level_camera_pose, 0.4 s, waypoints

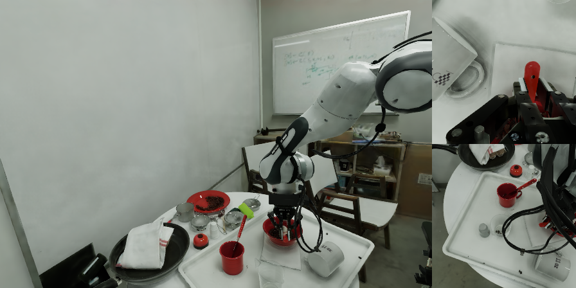R 231 550 687, -3 96 -27, -97 4 23, 16. Camera 647, -2 24 97, 100 6 0
R558637422497596473403504523016

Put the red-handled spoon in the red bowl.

R557638422495597474403501524000
